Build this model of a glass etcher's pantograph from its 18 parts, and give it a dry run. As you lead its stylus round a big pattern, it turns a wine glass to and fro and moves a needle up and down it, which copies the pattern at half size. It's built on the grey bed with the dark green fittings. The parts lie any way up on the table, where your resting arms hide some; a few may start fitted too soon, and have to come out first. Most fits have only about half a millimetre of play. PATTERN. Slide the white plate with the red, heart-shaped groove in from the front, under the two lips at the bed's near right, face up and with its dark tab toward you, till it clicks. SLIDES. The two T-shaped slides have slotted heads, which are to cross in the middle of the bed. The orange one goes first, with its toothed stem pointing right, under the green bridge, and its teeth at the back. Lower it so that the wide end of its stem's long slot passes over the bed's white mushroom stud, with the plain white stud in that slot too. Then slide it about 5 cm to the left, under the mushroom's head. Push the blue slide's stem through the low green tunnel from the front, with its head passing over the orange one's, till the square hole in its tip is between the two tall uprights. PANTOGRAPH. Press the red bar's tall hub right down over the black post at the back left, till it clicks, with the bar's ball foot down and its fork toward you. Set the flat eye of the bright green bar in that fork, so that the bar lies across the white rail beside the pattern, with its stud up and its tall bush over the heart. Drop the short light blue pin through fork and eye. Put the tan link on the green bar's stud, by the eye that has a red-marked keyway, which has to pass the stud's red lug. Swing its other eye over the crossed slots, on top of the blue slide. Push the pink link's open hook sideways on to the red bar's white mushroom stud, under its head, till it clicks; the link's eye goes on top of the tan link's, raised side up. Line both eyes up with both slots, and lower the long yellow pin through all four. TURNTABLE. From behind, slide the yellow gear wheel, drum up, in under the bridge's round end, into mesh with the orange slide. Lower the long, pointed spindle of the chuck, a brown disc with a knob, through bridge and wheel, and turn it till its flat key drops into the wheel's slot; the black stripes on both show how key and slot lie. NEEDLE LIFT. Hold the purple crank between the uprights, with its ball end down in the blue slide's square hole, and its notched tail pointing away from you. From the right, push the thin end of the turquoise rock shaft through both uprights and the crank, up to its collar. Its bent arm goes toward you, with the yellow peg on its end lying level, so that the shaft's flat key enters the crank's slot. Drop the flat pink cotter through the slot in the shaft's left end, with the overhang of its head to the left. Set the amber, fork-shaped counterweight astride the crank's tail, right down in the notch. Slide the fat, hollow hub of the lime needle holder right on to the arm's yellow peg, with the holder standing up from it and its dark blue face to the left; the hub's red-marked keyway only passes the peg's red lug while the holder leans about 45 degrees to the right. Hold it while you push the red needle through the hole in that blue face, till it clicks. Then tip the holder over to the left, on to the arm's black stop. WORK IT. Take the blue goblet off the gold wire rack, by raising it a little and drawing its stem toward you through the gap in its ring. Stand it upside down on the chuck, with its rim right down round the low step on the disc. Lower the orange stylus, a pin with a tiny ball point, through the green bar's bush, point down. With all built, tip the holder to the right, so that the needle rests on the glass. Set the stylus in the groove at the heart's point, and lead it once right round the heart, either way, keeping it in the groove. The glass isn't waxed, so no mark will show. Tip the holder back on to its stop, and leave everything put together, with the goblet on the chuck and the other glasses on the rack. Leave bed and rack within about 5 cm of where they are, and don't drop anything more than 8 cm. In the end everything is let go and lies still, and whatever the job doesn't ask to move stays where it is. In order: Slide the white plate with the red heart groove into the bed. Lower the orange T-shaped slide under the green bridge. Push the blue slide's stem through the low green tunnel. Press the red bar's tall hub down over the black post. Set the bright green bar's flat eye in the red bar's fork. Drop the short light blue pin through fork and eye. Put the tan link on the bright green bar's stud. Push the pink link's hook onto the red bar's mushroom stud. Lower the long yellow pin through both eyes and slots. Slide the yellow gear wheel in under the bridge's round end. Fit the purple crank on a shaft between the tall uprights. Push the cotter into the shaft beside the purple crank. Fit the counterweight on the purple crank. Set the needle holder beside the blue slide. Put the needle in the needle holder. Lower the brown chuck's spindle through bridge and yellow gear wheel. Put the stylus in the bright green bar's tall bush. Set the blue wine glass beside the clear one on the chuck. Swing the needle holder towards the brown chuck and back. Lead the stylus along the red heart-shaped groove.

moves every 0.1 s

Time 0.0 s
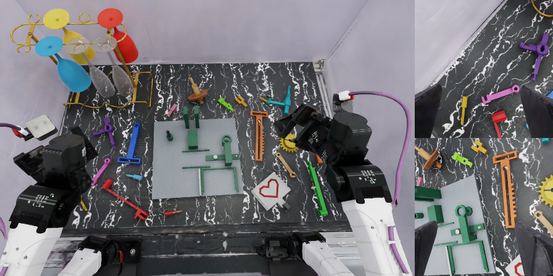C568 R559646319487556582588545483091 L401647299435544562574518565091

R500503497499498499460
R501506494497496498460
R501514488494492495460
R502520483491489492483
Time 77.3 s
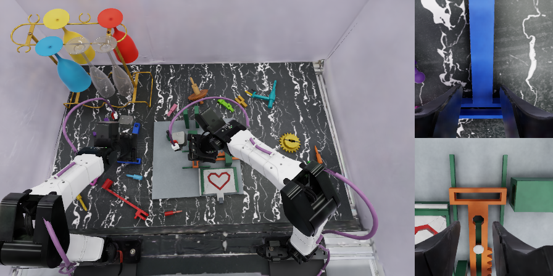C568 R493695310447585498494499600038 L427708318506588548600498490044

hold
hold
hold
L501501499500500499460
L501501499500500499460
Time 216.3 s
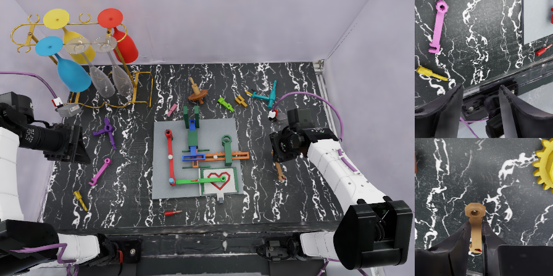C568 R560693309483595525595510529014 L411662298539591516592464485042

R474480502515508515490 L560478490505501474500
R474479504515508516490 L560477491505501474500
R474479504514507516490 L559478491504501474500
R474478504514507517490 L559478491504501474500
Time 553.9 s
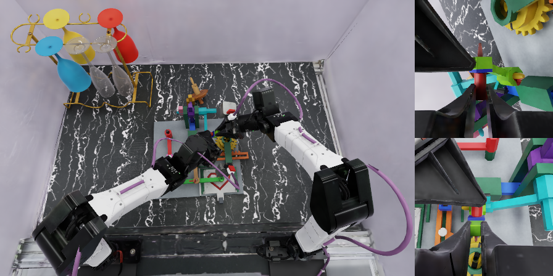C568 R507677326408539500497494600012 L502683325554558560463581455019

L498498498501499500513
L492494498
L485488497502498498500
L481484492503498498500
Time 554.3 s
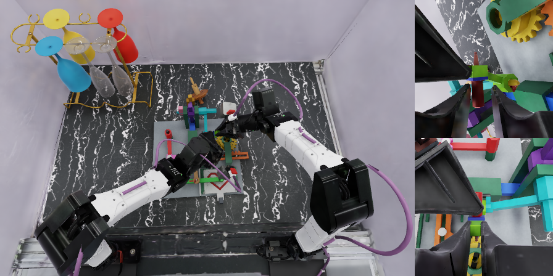C568 R507677326408539499496493600012 L503683323555559559462581455026

L477481487502498498500
L476480484501498498500
L476481479495498498500
L475485472488499498500
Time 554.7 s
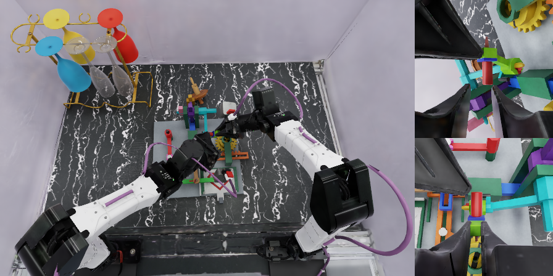C568 R507677326408539499496493600012 L500676319557557559465582455026

L473487464482499498500
L471486459478500499500
L475490466481499499500
L476487466480499499500
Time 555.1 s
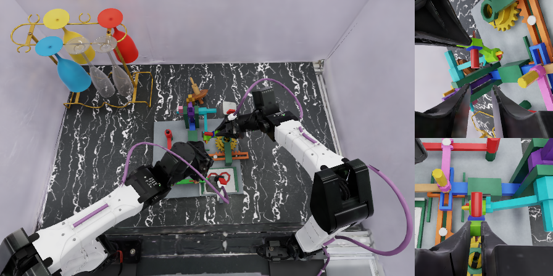C568 R507677326408539499496493600012 L495671308559565548466574442026

L476484465479499498500
L477485469481499499500
L476480466481499498500
L476481466480499498500
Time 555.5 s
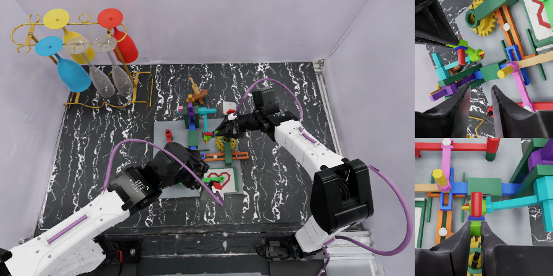C568 R507677326408539499496493600012 L492666299562571535467563430026

L477487472483499499500
L478488474484499498500
L479490477486499499500
L481489478487499499500
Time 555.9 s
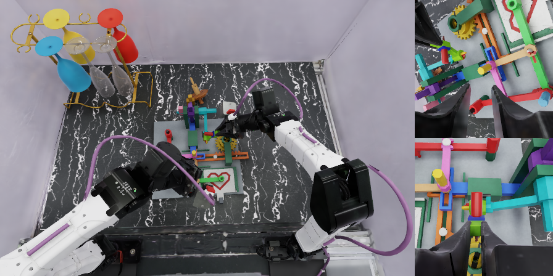C568 R507677326408539499496493600012 L489662291563574523467552422026

L484489486491498499500
L485490488492498498500
L486491490493498498500
L486491491494498498500
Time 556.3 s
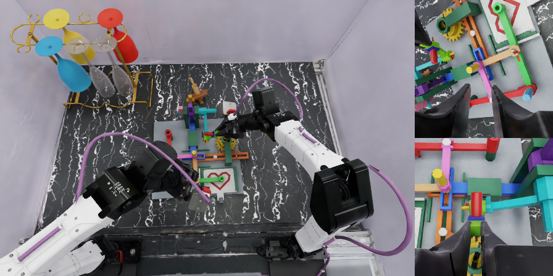C568 R507677326408539499496493600012 L487661287563576517467546418026

L488489491495498498500
L489489493497498498500
L489490494497498498500
L489490494497498498500
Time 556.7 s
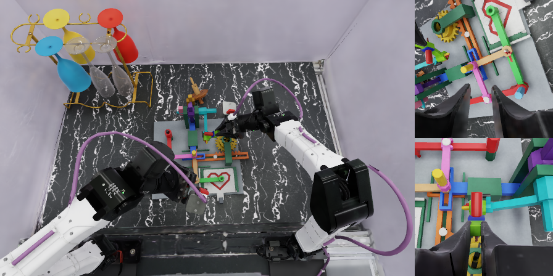C568 R507677326408539499496493600012 L486660284563576513467542416026

L489490494496498498500
L490490497497498498500
L491492499
L492494500
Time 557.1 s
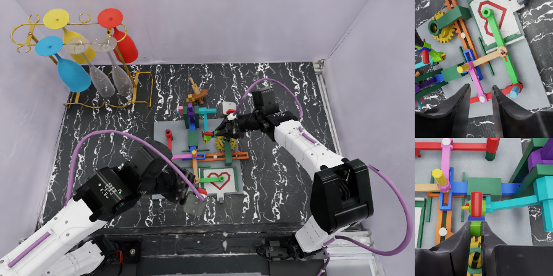C568 R507677326408539499497493600012 L485658283564576511467540414026

L492495501
L492494502
L493494502
L494495502
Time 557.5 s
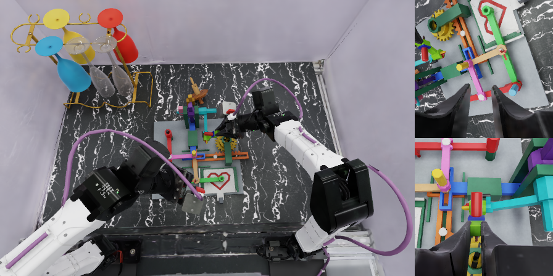C568 R507677326408539499497493600012 L484658283564576512469540414026

L497496500
L499499500
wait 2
R498499501502500498490
R497497503503500496490
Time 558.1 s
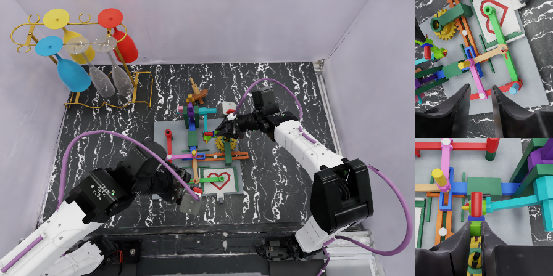C568 R507677326408540500497493600012 L483657283565575512469541414026

R495496504503500492490
R496494505504501489490
R494495505504501486490
R494496504505501485490
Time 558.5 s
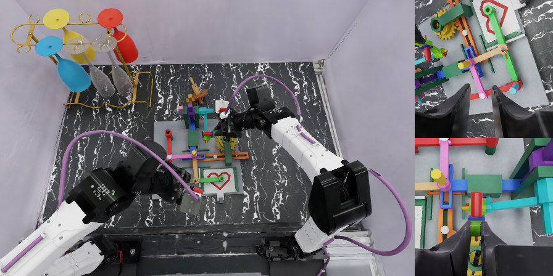C568 R505676326413549501498495600012 L483657283565575512469541414026

R493496504505500485490
R493497503504500485490
R494498503503499488490
R495499502503499490490
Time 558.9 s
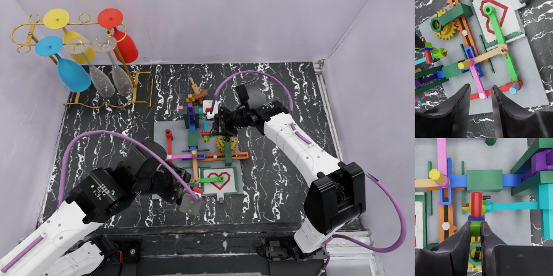C568 R503675325421562502498495600012 L483657283565575512469541414026

R497499502503499494490
R499500502503498497490
R500500502503498499490
R500500502502498499490
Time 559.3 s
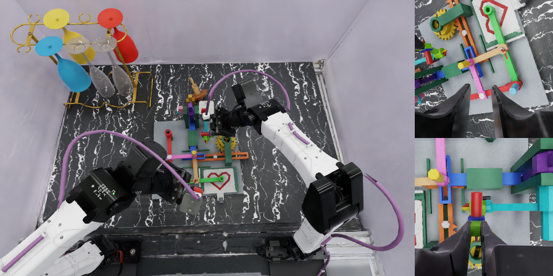C568 R502675325424565502498494600012 L483657283565575512469540414026

R499500502
R499499502
hold
hold
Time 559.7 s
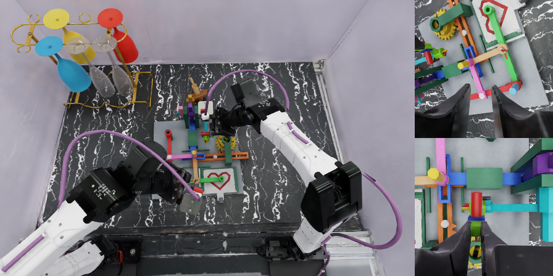C568 R502675325424565502496493600012 L483657283565575512469540414026

hold
hold
hold
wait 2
R498499501501500498508
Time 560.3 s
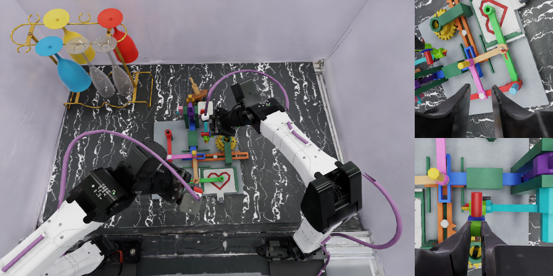C568 R502675325424566502496493600012 L483657283565575512469540414026

R496499501501500495500
R494499501501500490500
R494500500500501485500
R494502500500502482500
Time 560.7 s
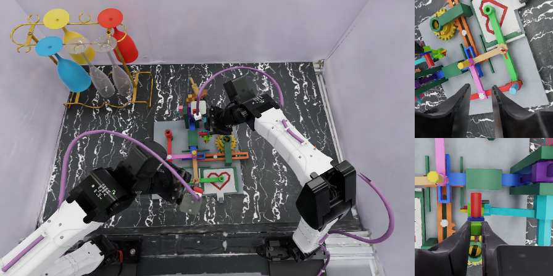C568 R499674326431572502494492600013 L483657283565575512469540414026

R495503500500502480500
R496505500500503480500
R497506500500504479500
R497506500500505479500
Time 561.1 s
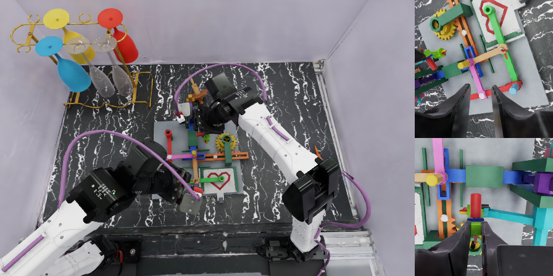C568 R496674325445584502492492599013 L483657283565575512469540414026

R496506500501505479500
R495507500500505484500
R495507500500505489500
R495507500500505493500
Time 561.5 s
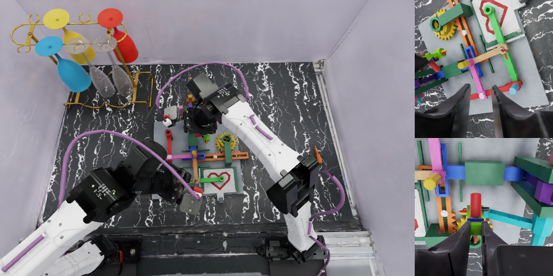C568 R493675325459591503491492599013 L483657283565575512469540414026

R494506500500505495500
R495506500500504497500
R493506500499504500500
R491507500499503503500
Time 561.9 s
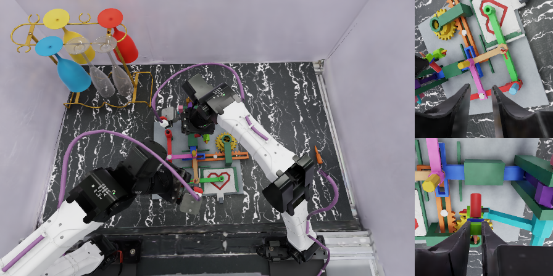C568 R492676325462592504491492599013 L483657283565575512469540414026

R489507500499503505508
R489507500499503505500
R489507500499503504500
R492507499499503503500
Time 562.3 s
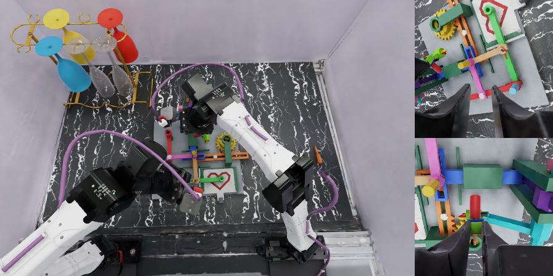C568 R491675325460592505492491599014 L483657283565575512469540414026

R494507499498503502500
R495507499498503502500
R495507499498503502500
R496508499498502502500
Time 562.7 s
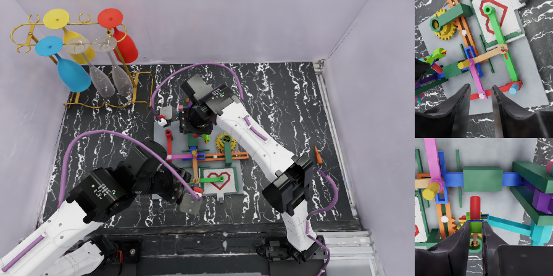C568 R490676325459591505494492599014 L483657283565575512469540414026

R497507499
R500504499
hold
hold
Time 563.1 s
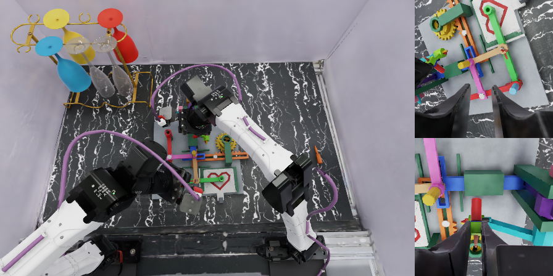C568 R489677325458591504495493600013 L483657283565575512469540414026

hold
R502501500500500500523
R501501500500500500523
R503501497499500499518
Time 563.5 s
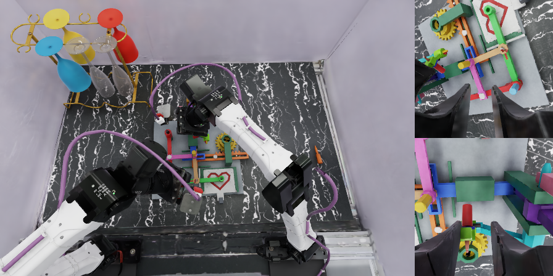C568 R487677328455589508495488599035 L483657283565575512469540414026

R509503489496500496500
R509503489495500496500
R510503489495500496500
R510502489495500496500
R509502489496500496500
R509502489496500496500
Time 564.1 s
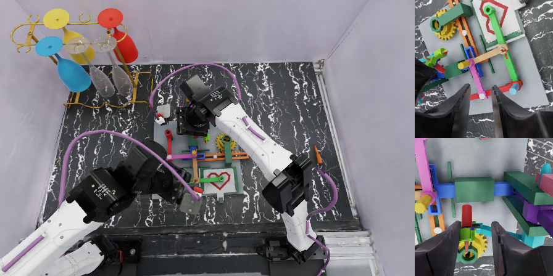C568 R487677328455589508495488599036 L483657283565575512469540414026

R509502489496500496500
R509501490496500496500
R507500492497500497500
R504499495
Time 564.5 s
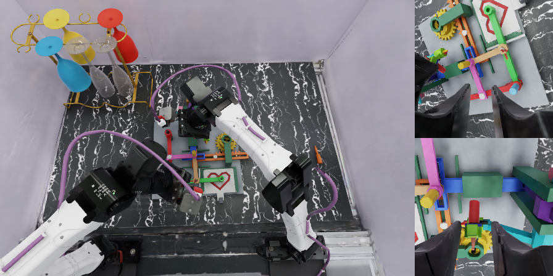C568 R489678325458591504494492600036 L483657283565575512469540414026

R502498499
R500497501
R500498502
R499498502
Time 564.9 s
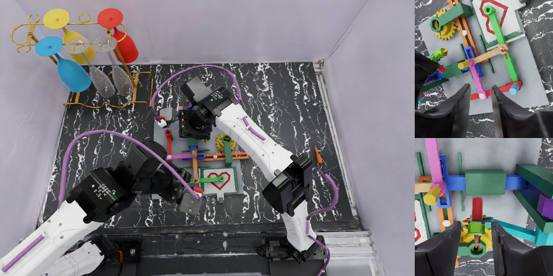C568 R490678325459591504494493600036 L483657283565575512469540414026

R499498502
R498498502
R498498502
R498499502
R499498502
R499499502
R499495501
R499491501502500502500
R499484500503500503500
R500478500504500503500
R500477499504501504500
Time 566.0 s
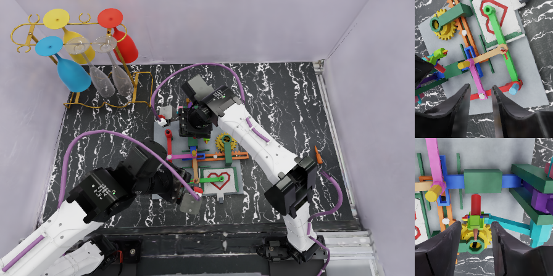C568 R490674325457590507495490599036 L483657283565575512469540414026

R501478499503502504500
R502484500499506504500
R501489501496511505500
R500492502491516506500
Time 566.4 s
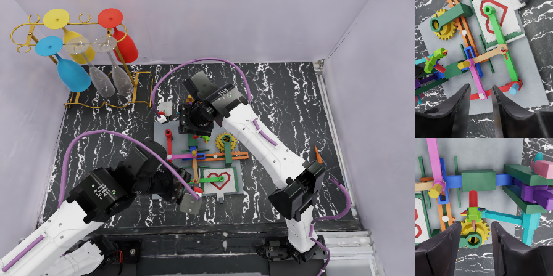C568 R490668325454588511498487599036 L483657283565575512469540414026

R501492503488521508500
R502489505486524510500
R502493504483526511500
R501496504482526511500
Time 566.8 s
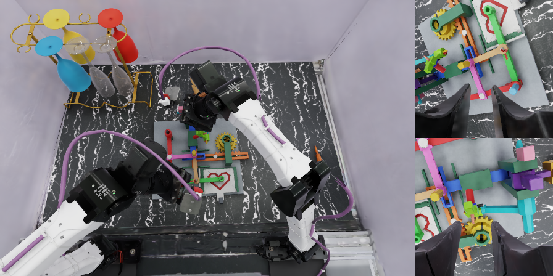C568 R491662328449585515519495598036 L483657283565575512469540414026

R500498505481526511500
R499500507481526511500
R500503509481526511500
R501509511480526511500
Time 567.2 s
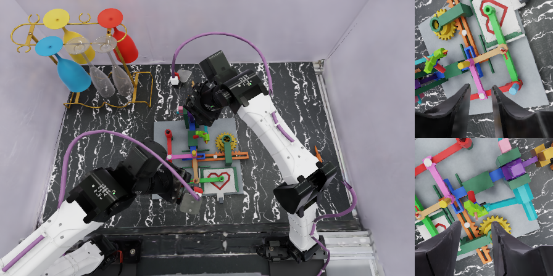C568 R493657331444581518542508591036 L483657283565575512469540414026

R500513514479526511500
R500514519480526511500
R499514523482526512500
R499517525482525512500
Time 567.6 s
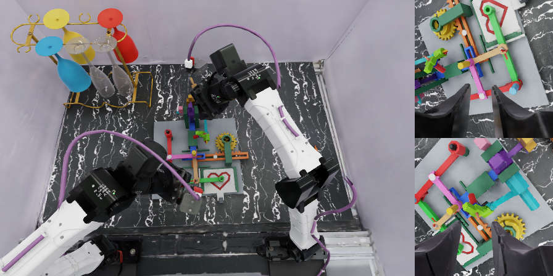C568 R496656336442579521561524576036 L483657283565575512469540414026

R499517527483525512500
R500520529482525513500
R500522531482525513500
R501522531483526513500
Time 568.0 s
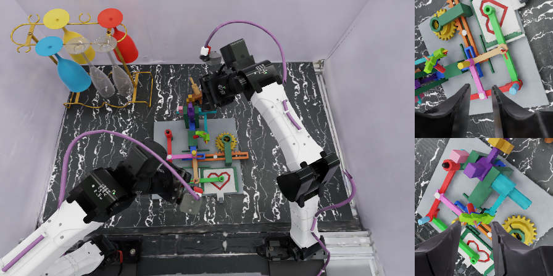C568 R498657343441576525574539556036 L483657283565575512469540414026

R501521532484526513500
R500522532484525513500
R500527531483525513500
R501534530482525513500
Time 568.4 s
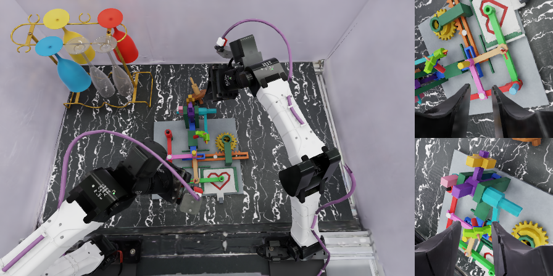C568 R501658351440573532580551533036 L483657283565575512469540414026

R502535530482525512500
R503535528482525513500
R502535529483525513500
R502537526483526512500
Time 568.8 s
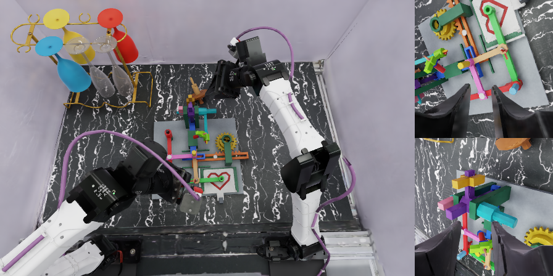C568 R503662358441571537578562507036 L483657283565575512469540414026

R502537525483526512500
R502538524484527512500
R503538524484527512500
R504538523484528511500
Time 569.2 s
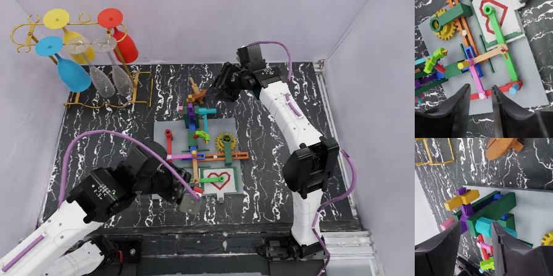C568 R504669362442571540571568481036 L483657283565575512469540414026

R504532522486528511500
R503530521487527511500
R504530517488525510500
R503522515491520508500
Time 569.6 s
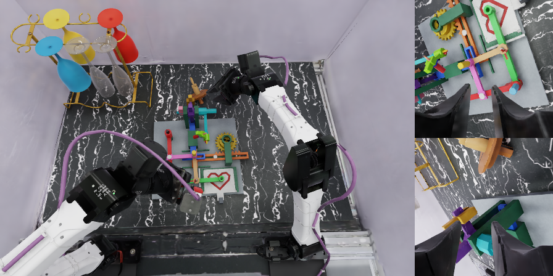C568 R505676365446572543559569458036 L483657283565575512469540414026

R504518514493518507500
R503515513494517507500
R504516511494515506500
R504516509493515505500
